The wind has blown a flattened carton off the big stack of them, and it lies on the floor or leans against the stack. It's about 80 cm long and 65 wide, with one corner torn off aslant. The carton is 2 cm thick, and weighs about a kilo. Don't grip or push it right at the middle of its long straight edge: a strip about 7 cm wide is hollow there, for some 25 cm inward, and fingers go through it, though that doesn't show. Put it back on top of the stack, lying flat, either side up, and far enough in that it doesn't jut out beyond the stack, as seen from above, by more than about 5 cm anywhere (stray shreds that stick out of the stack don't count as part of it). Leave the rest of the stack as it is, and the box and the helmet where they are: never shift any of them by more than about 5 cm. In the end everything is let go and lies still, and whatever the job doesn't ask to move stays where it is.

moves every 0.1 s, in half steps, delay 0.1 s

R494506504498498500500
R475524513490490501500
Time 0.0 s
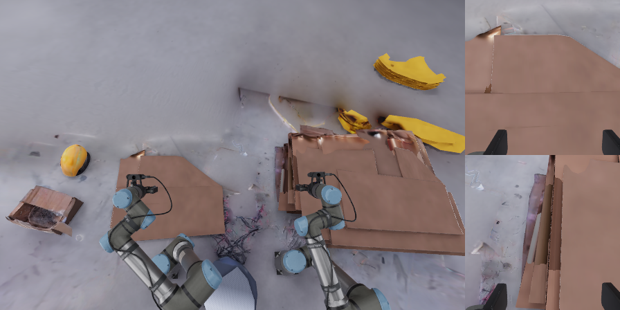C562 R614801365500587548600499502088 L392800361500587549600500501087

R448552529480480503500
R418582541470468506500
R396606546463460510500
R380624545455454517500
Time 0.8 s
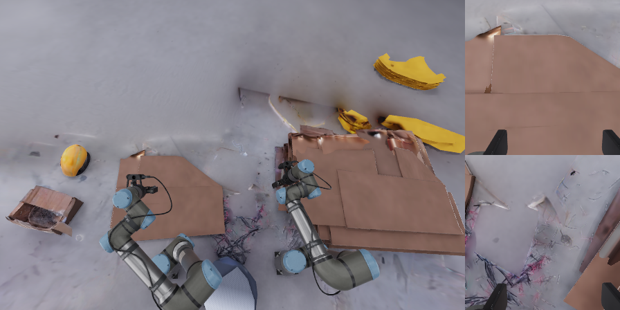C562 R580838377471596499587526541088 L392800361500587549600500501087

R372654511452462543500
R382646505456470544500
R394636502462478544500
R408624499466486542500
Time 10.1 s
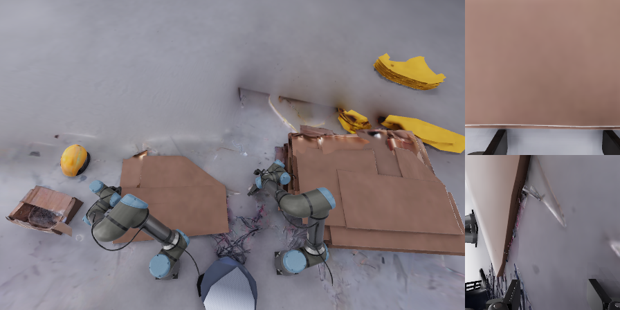C562 R543895379435554447542584534066 L305907373498600501510501400087

L532496494500496500500
L528496496
L528496496500496500500
L528496496
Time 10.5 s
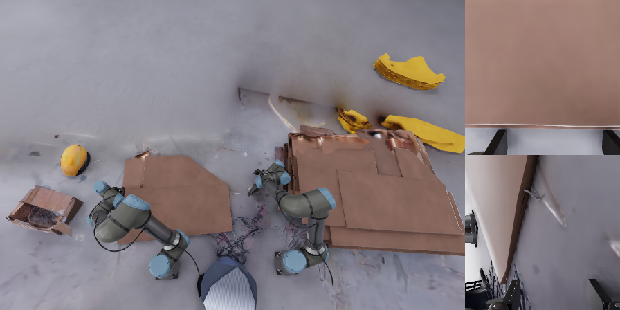C562 R543895379435554447542584534066 L311907372499600501512501401087

L532498496500496500500
L532498496
L532496496500496502500
L500500500500500500500
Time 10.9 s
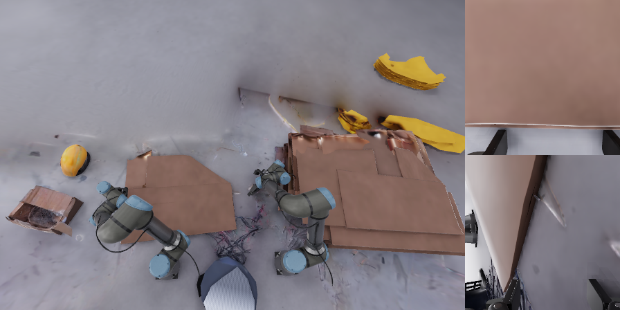C562 R543895379435554447542584534066 L316907371499600501514501401087

L500500500
L472500504
L488500501
L476500501
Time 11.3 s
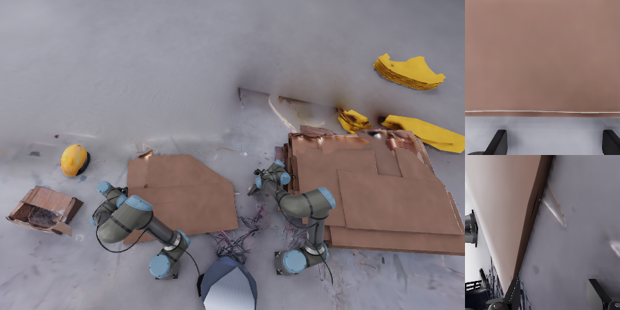C562 R543895379435554447542584534066 L316907371499600501514501401088

L478500501
L492500500
hold
hold
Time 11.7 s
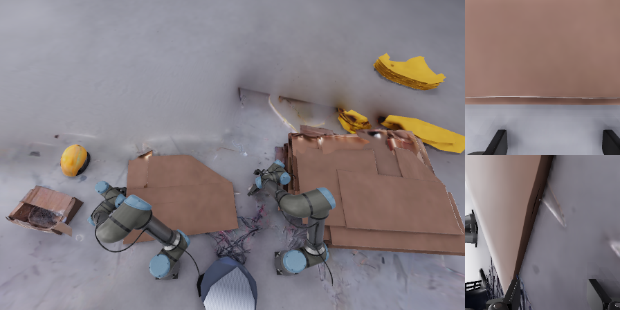C562 R543895379435554447542584534066 L313907372499600501514501401088

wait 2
L506496500
L512494499
L522494501
L524494503
L526496497500496500500
L524496491500494500500
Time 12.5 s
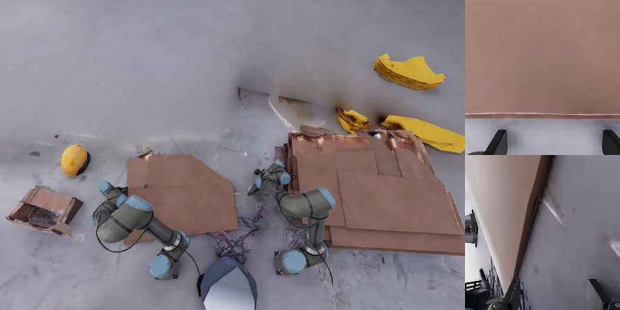C562 R543895379435554447542584534066 L317906372499600500514501401087

L526496491500494500500
L530496494
L532496496500496502500
L532496496
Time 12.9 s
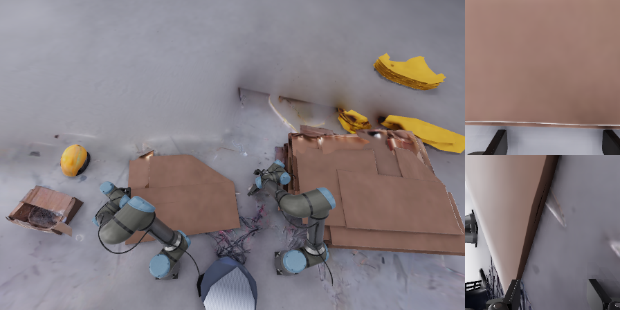C562 R543895379435554447542584534066 L322906370499600500517500401087

L530496498500496502500
L530496498500496500500
L530496498
L528496496500496500500
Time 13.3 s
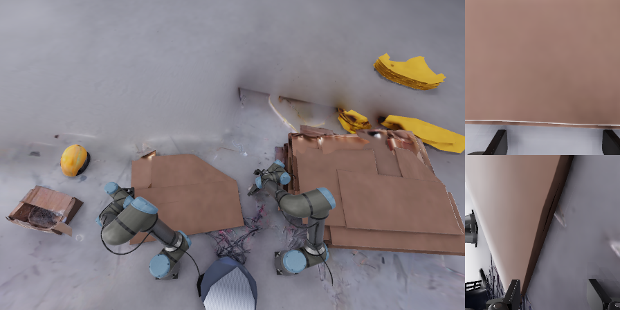C562 R543895379435554447542584534066 L328906370499600500520500402087

L526498497
L520498499
L520498499500498500500
L518496499
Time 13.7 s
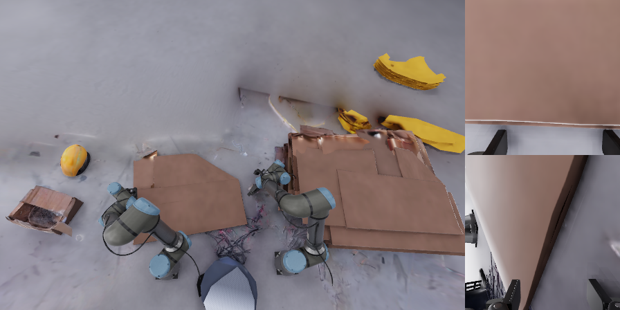C562 R543895379435554447542584534066 L332906369499600500521500402087

L518496499502496500500
L514496499
L514498499
L512498499
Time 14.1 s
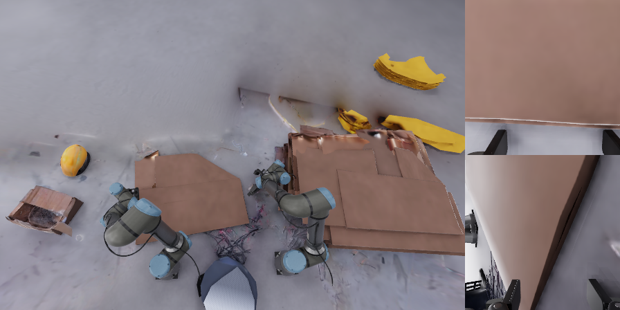C562 R543895379435554447542584534066 L335906369499600501523501403087

L510498499500498500500
L508496502
L508496500
L510498499
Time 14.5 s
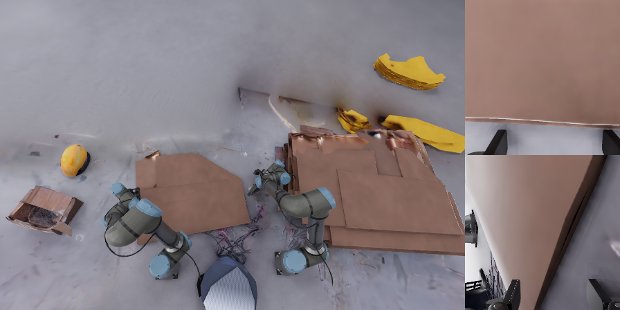C562 R543895379435554447542584534066 L337906369499600501524501403087

L508498500
L508498500500498502500
L506496500
L506496500
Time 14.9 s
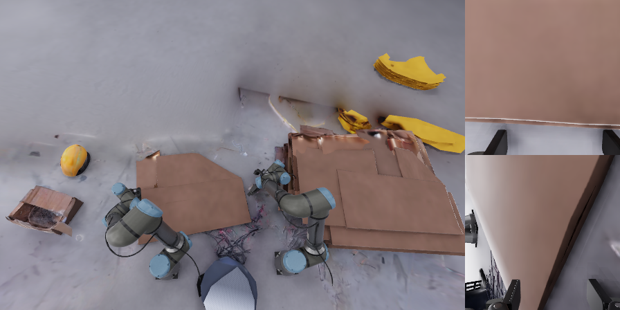C562 R543895379435554447542584534066 L339906369499600501524501403087

L504496500
L506498500
L506498500
L506498500
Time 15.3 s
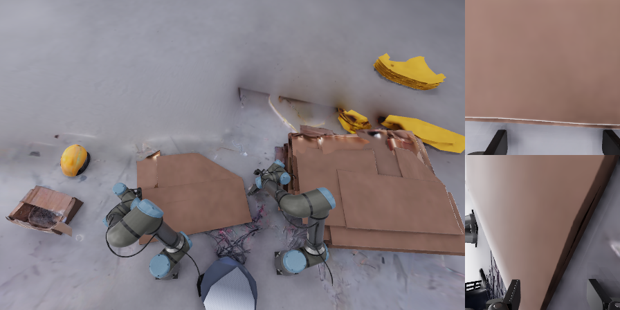C562 R543895379435554447542584534066 L340906368499600500525501403087

L504496500
L504496500500498500500
L506496500
L506498500
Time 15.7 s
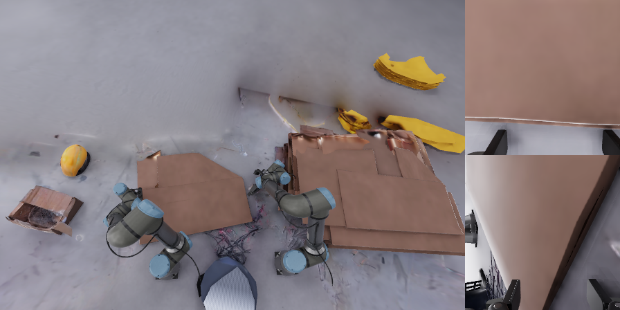C562 R543895379435554447542584534066 L341906368499600500526501403087

L506498500
hold
hold
hold
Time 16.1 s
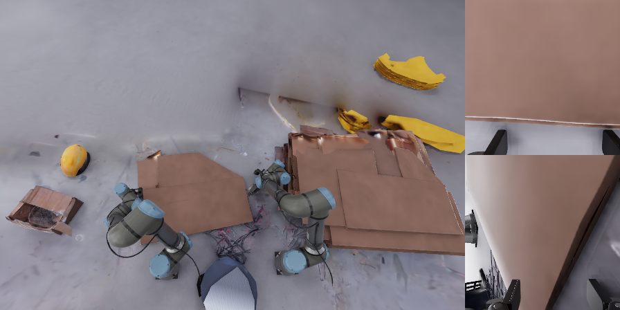C562 R543895379435554447542584534066 L342906368499600500525501403087

hold
L504498502
L506498502
L508500502
L508500502
L508500502
L506500502500498500500
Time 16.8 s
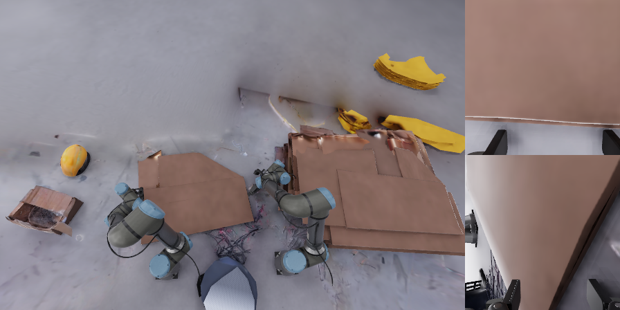C562 R543895379435554447542584534066 L343906369499600500525501403087

L506500502
L506500502
L506500502
L506500502
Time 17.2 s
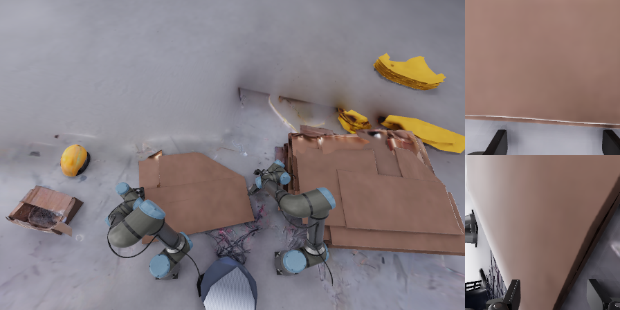C562 R543895379435554447542584534066 L344906369499600500526501404087

L506500502
L506500502
L504500500
L504500500
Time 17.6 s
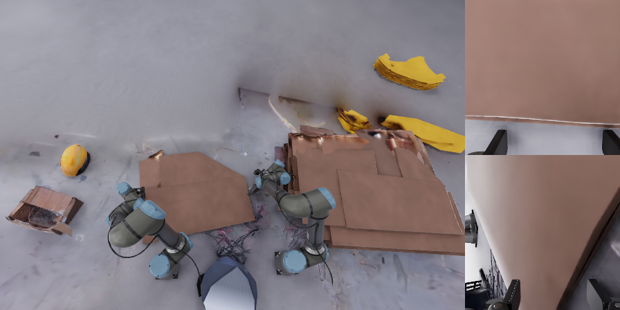C562 R543895379435554447542584534066 L345906369499600500526501404087

L504500502
L506500502
L506500502
L506500502
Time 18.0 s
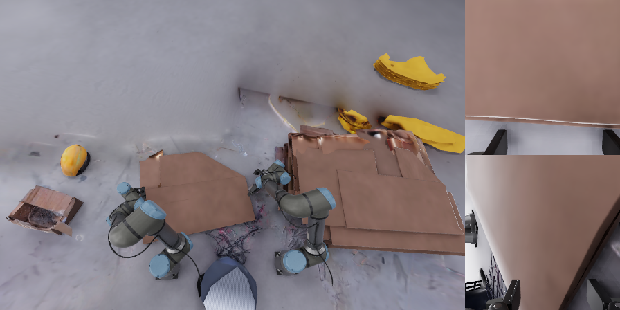C562 R543895379435554447542584534066 L346906369499600500526501404087

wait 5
L502500500
L504502500
L504502500
L504502502
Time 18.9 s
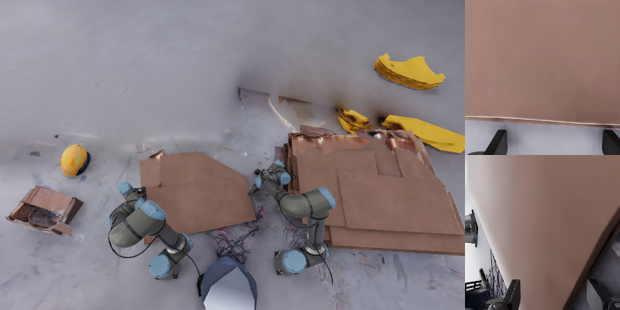C562 R543895379435554447542584534066 L347906369499600500526501404087

L506502502
L504502502
hold
hold
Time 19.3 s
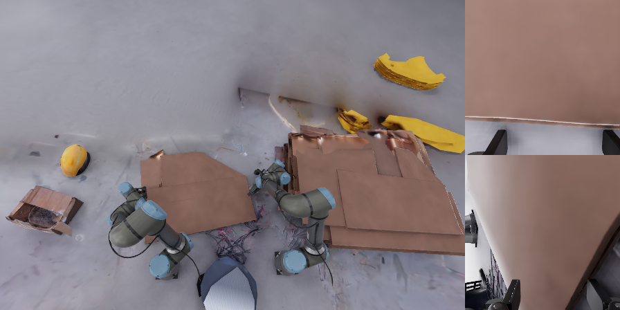C562 R543895379435554447542584534066 L347906370498600501526501404087

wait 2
L504502500500498500500
L506502500
L506502500
L506502500
L506502500
L506502500
L506502500
L504502500
L504502500
L504502500
L504502500
L504502500
L504502500
L504502500
L504502500
L506500498496500496500
L506498498494500496500
